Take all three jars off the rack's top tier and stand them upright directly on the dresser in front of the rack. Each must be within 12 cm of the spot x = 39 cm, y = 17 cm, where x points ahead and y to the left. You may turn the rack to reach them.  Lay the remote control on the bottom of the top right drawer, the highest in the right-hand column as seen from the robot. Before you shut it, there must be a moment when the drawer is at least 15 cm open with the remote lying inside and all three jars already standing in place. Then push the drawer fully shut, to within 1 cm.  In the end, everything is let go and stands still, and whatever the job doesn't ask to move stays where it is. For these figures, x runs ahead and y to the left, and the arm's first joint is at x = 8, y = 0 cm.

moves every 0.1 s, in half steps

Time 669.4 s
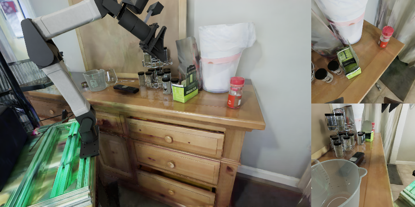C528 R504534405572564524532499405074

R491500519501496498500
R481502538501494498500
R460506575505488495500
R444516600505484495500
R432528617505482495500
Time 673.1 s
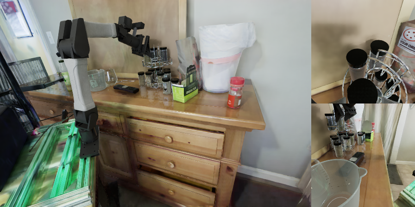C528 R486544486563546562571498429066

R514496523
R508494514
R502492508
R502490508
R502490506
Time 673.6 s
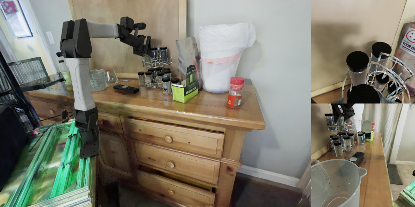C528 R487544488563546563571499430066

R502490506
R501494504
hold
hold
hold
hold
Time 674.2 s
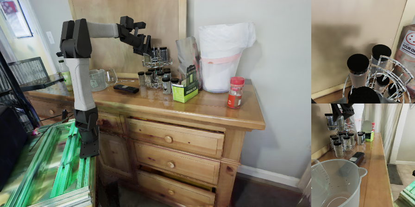C528 R488543488563544564571499430066

R500500500500500500462
R500500500500500500462
R500500500500500500477
R500500500500502500488
R502500499500502500488
R500500500500500500488
R500474500
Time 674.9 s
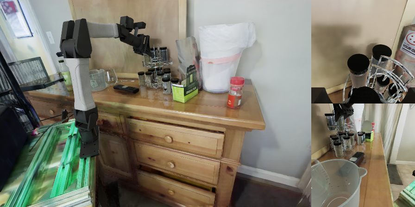C528 R488543488563545564571499430041

R500448500
R497414495
R494392491
R477416459505502497490
R460450428
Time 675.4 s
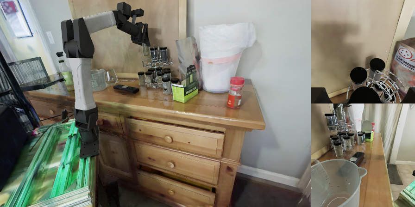C528 R486528486563544564571499430041

R472488379500506500490
R493490342500510500490
R528486327504514499490
R551486327503516497490
R554508339501514498490
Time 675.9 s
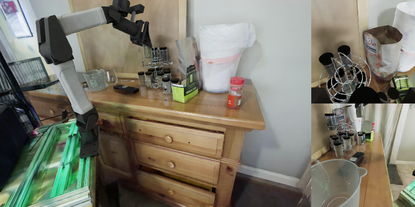C528 R492527455570544556562500422041

R550528352499510498490
R533576384498504501490
R518612412498500501490
R493652452497494505490
R482672478496492507490
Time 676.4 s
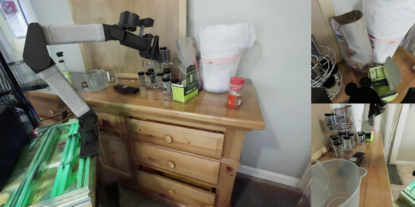C528 R503545435576541551556500417041

R475672490496492507490
R475662490497494505490
R478628489
R482606488
R485582490495498505490
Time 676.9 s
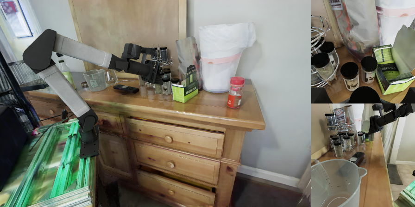C528 R501571435574541553558500419041

R485572490495498505490
R487556489495500505490
R487548489495500505490
R487538489495500505490
R487532489
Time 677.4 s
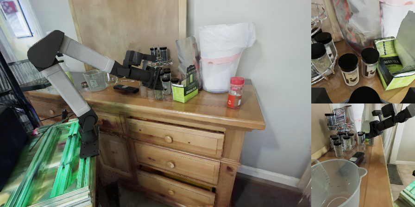C528 R501577435574542553558500419041

R487526489
R487524489
R487524489
R487524489
R489516490
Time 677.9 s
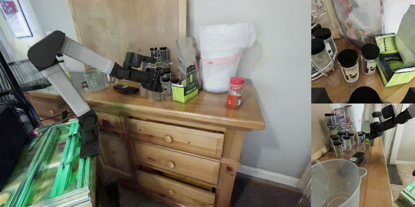C528 R500579434573543553558500419041

R495506495
R495506495
R495506495
R495506495
R495506495
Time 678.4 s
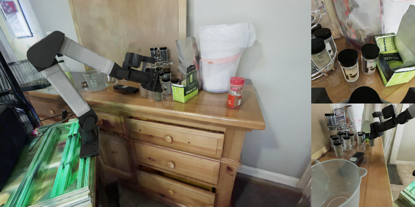C528 R500579434573543553558500419041

R497506497
R498506499
R499506498
R499506498
R499506498
R499506498
R499506498
R499504498
R499504498
R498504499
R499504498
R499504498
R499504498
R499504498500500500517
R499504498500500500517
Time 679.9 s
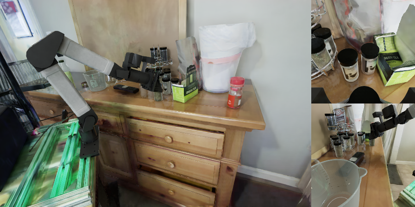C528 R499581433573545552558500419052

R498504501500500500514
R507482511505500495500
R511474511507500494500
R509476512507500494500
R509476512505500495500
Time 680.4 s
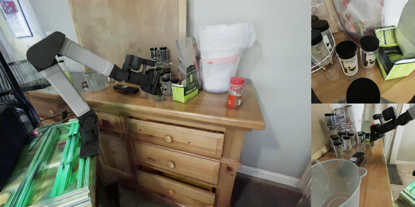C528 R498582432572546551558499419057

R499456504505500495500
R488434495
R472396489505500495500
R462360489508500490500
R452356529512506482491
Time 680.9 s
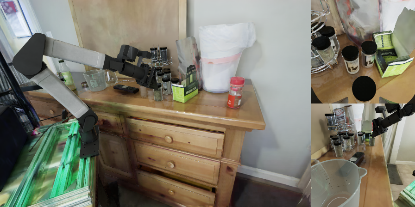C528 R493570430572547551559499419054

R444372569513512480491
R435404596512522484487
R437424598511532487492
R446428599511540487486
R449430594510544485494
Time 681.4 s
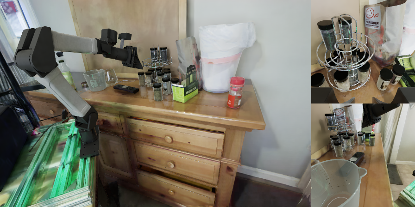C528 R476551456577536553557497418027

R456428599512546482483
R462426605514546482492
R487440615514544482489
R506452623516542481500
R535476609512534484489
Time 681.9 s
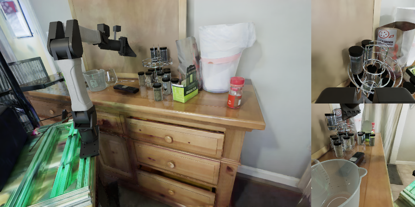C528 R469541485590524537539497408002

R551494592509526487500
R568506563504518491500
R584510542500512494500
R582512520497508497500
R569514517
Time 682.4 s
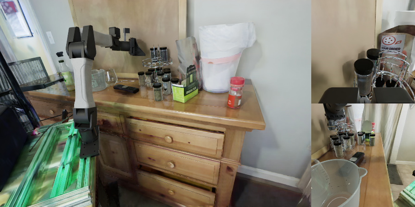C528 R483543496594518528528499404000

R535510515
R514506515
R503502512
R503500510
R503500510
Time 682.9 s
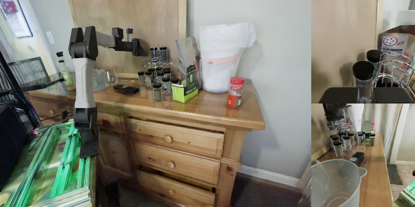C528 R486544497594519528529498404000

R503500510
R502502508
R503504503
R502504501
hold
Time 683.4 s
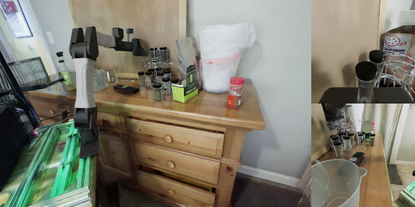C528 R486544498594519529530498405000

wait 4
R502508499
R501518498
R503530495500502500500
R502546491494504502500
R501558487490504503500
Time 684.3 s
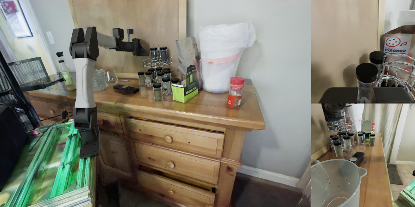C528 R487544499594517530530501405000

R501560487492504502500
R501550487492504502500
R501542487492504502500
R501532487492504502500
R500528485494504502500
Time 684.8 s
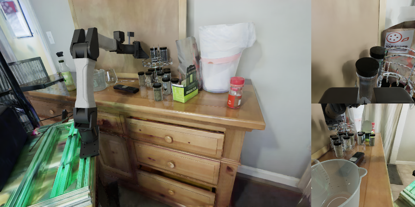C528 R487548500594517530530501405000

R498528486494504502500
R498528486492504502500
R499520488494504500500
R499520490494504502500
R499520490
